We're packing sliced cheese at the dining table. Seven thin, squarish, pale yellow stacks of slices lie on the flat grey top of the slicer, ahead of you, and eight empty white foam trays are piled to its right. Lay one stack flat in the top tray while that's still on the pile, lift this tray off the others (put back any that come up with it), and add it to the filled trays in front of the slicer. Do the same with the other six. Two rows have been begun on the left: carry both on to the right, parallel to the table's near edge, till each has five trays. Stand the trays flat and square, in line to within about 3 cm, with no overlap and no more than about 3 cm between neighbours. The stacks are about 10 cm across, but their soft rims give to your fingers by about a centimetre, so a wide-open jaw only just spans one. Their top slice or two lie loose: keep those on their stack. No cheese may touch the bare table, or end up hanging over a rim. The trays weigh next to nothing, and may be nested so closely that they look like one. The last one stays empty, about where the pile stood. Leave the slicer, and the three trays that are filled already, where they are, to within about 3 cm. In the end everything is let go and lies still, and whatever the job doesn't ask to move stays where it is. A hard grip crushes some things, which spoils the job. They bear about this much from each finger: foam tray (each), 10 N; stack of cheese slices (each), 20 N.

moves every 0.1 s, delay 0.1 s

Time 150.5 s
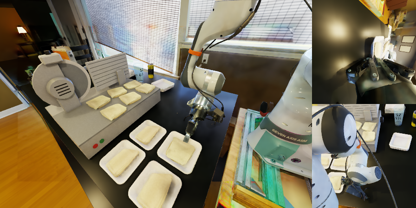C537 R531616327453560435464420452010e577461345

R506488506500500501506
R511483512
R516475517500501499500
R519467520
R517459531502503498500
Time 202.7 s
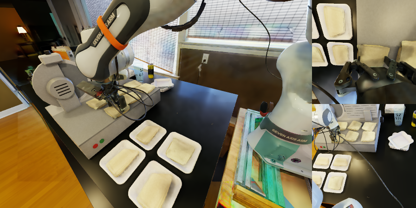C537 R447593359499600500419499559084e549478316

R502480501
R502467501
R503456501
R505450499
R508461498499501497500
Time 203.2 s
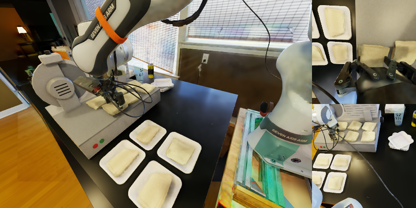C537 R446586360497600502419497558084e550477315

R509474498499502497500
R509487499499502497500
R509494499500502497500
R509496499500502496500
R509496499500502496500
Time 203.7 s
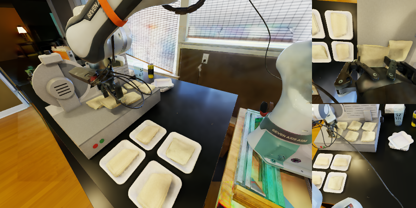C537 R446579359497600501419497558084e553474315

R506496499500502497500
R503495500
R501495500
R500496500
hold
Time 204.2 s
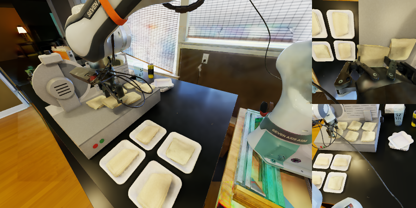C537 R448578359500600501420499560084e553473315

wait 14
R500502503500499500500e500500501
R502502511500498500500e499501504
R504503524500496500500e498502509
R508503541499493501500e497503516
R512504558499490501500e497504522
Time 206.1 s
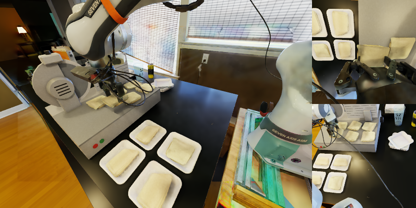C537 R449578362500600501419500559084e553473317

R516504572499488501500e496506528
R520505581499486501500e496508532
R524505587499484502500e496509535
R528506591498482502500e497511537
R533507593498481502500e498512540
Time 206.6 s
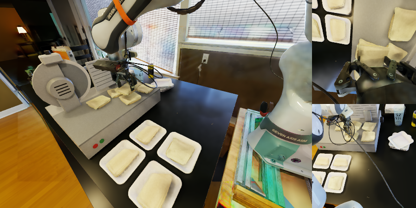C537 R460579393501600501411500545084e553474328

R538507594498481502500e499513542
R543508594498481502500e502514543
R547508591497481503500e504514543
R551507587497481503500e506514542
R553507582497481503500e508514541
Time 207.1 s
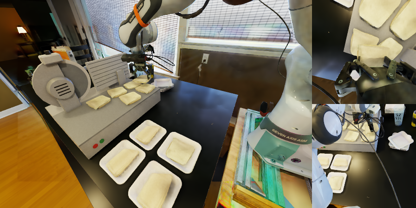C537 R480582429500600501403500525084e556477343

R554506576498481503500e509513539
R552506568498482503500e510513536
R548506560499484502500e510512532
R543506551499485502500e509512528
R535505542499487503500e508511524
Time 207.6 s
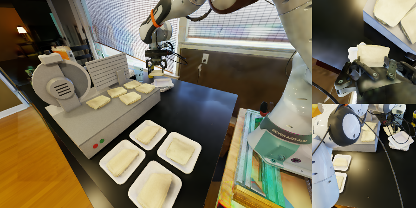C537 R502583453500600500400500508084e560480355

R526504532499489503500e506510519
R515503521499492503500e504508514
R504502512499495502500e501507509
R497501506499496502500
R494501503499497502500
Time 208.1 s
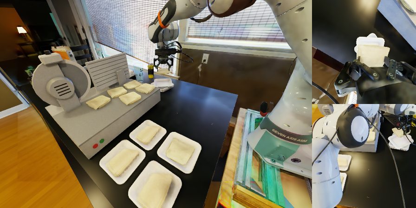C537 R513584462500600499400500499084e563481360

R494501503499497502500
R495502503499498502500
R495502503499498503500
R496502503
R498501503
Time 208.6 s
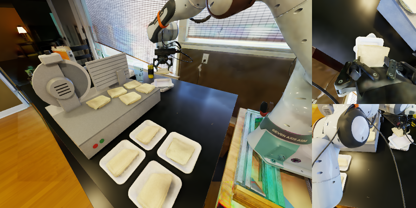C537 R511585463499600499400499497084e562482360

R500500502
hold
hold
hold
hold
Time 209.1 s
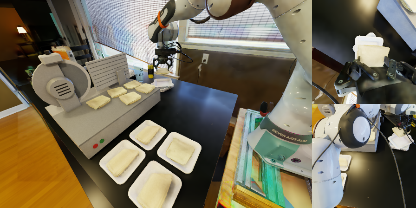C537 R511585463498600499400498497084e562482361

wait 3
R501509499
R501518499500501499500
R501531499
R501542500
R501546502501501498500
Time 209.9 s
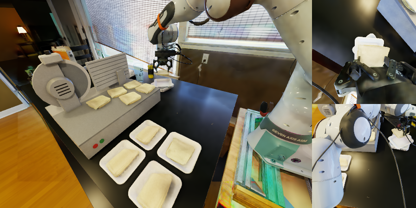C537 R511589462498600497400498497084e562484362

R501544503
R500536505503501499500
R499528506503501500500
R498521506503500500500
R498514506503500500500
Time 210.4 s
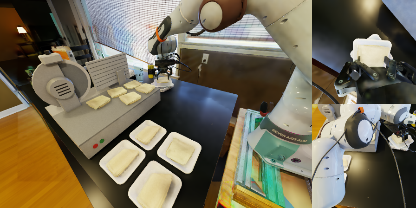C537 R512604461500600496400500498084e559490364

R498512507503500501500
R498511507503500501500
R498511507503500501500
R498511507503500501500
R498512507503500501500
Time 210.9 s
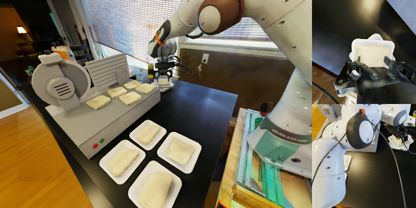C537 R512607461500600496400500498084e558492365

R498512507503500500500
R498509507503499500500
R498507507503499500500
R497504507503500501500
R498503507503500501500
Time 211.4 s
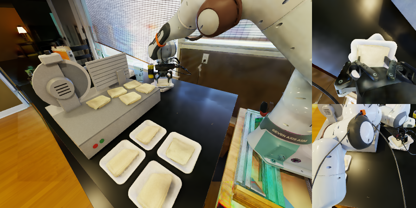C537 R512609461501600495400501498084e558493365

R498503507503500501500
R499503506
R499503503
R499502501
R499500500
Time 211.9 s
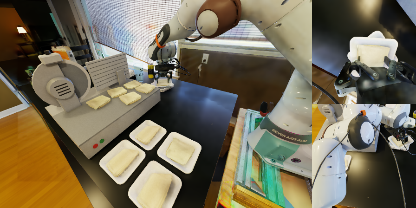C537 R512610462500600498400500499084e557494365

hold
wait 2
R501499500500500500505
R501499500500500500505
R501489500
R501478499
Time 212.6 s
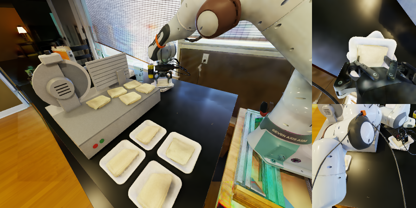C537 R511610463500600498400500498088e558493365

R506471499500500504500
R511467496499500508500
R519473493498501515460
R526481490498502520460
R531489487498502523460
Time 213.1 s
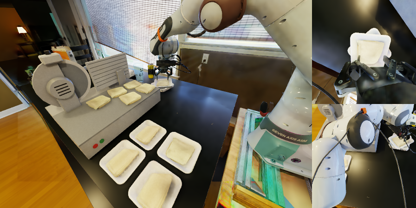C537 R512602466490600500400490498080e561489365

R532493484498502524460
R530493482498502525460
R528491481499501525463
R526490481499501525473
R525489481500501525483
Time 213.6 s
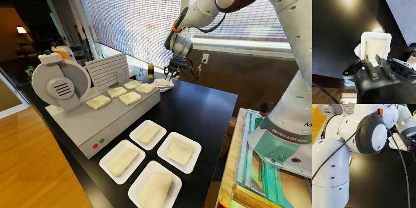C537 R523601467456590500410456502023e575480370

R525489482500501524493
R525490482500501524500
R522491482499501525500
R518491482498500524500
R512492483498499518500
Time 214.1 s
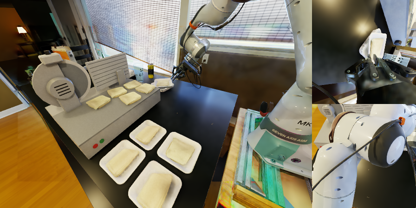C537 R532600466431572503428431504016e587476374

R504496484499499516500
R496499485499499514500
R492504485499499513500
R492507487498499512500
R494509488498499511500
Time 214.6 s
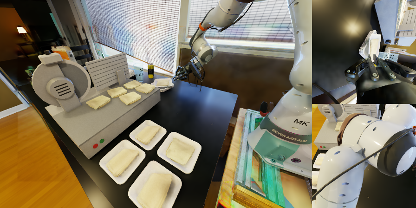C537 R533599465420560504440420503016e593477377

R494510490498499511500
R495508492498499509500
R496505493498499507500
R496502495498499504500
R495500496499499503500
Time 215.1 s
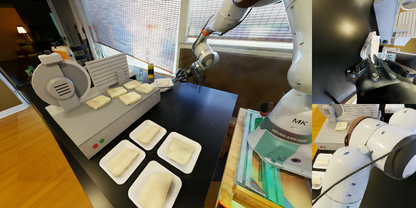C537 R533603463415552504448415504016e594480380

R495499496
R495499495
R497500496
R499501497
R500501498
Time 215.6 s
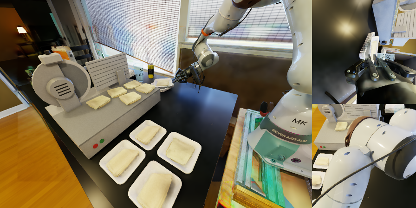C537 R531602463414550503450414504016e595480381

hold
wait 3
R500501502500499498500
R500503504500499496500
R500503504500499496500
R500504502500499496500
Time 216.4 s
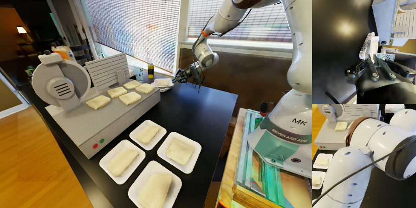C537 R531602463413550503450413504016e595481381

R501505501500499496500
R501506500499499496500
R501506500499499496500
R501506500499499496500
R501505500499499496500
R501504500499500497500
R501502500
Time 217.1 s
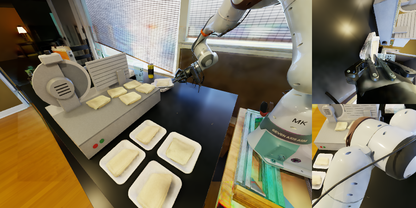C537 R531603463415552502448414503016e594481381

hold
hold
hold
hold
hold
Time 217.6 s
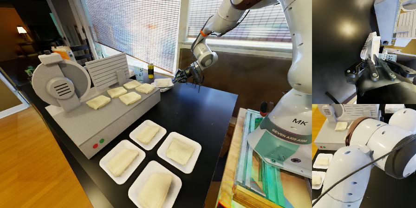C537 R531604463415553502447415504016e593481381

R497501500
R494502500
R490504500
R488506501
R489505501
R489505502
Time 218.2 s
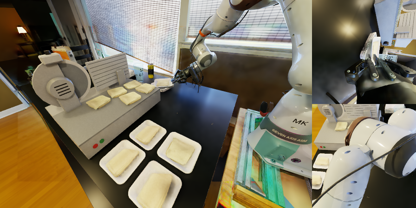C537 R529605463415553501447416503016e593482381

R490504503
R489504504
R491503504
R490503504
R489504504
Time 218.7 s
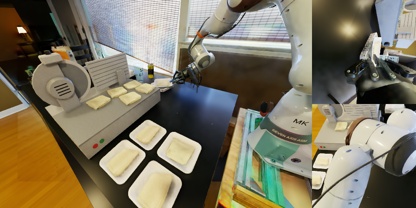C537 R527606463416554500446416503016e591483382

R491503504
R492502504501502502500
R494501504501502502500
R496500504501503502500
R496500504501503502500
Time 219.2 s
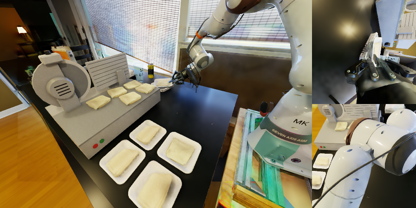C537 R526607463416554500446416503016e591484382

R496500503501503502500
R497500502
hold
hold
hold
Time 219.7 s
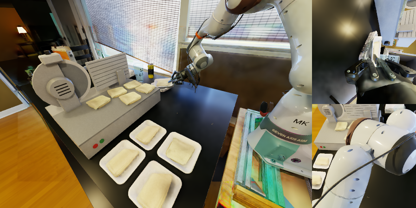C537 R524607463415553502447415505016e590484382

hold
hold
hold
hold
hold
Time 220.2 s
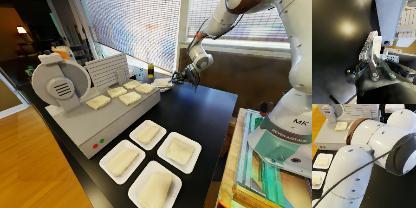C537 R525607464415553503447415503016e591484382

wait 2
R500499498499499500492
R500499499499499500492
R500499499499499502494
R500499499500499504500
R499499499500499507500
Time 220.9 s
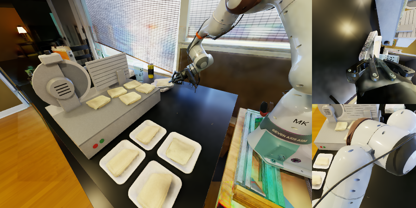C537 R525607464415553503448415503008e591485382

R498499499500499510500
R498499500500500512500
R497499501500500513500
R497499502500500511500
R496498502500499510500
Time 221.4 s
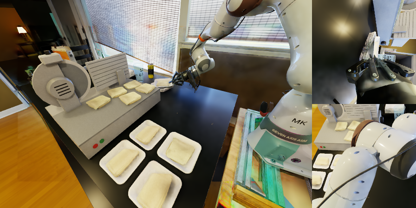C537 R525607463410542503458409504008e594487385

R497490503501499508500
R497481503501499508500
R497473503502500508500
R498467503502500508500
R499471502501500506500
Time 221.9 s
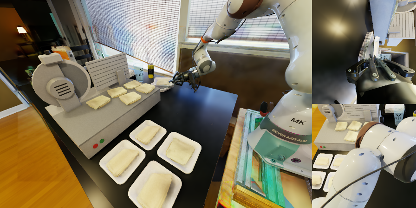C537 R525604463406535503465406503008e596488386

R499477500501500504500
R499483498
R499487496
R499489495
R499489496
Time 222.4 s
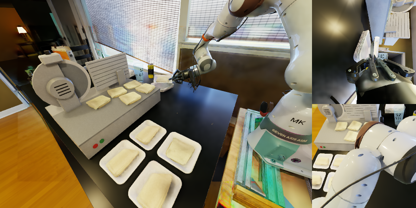C537 R524601464406533503467406502008e597487386

R500490496
R501492497
R502495497
R502498498
hold
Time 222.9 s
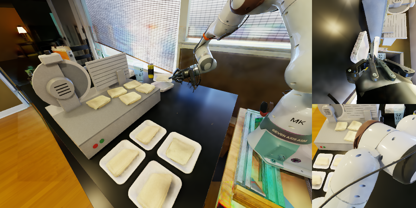C537 R524598463405532503468405502008e597485385

hold
R500502501
R500502501
R500501502
R500501502
R499501501
R499501501
R499502501
R499502501
R499502501
R499502501
R499502501
R499502501
R499502501
R505502494500495500500
R511503488500491500500
R522504477500485499500
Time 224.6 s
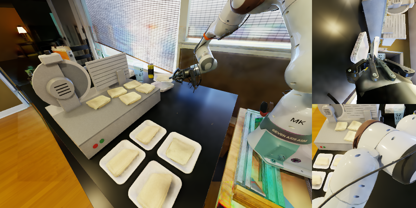C537 R525597462405531502469405501008e597485385

R530506469500480498500
R527505473500482498500
R529505472500481498500
R530505470500480498500
R527505473500481499500
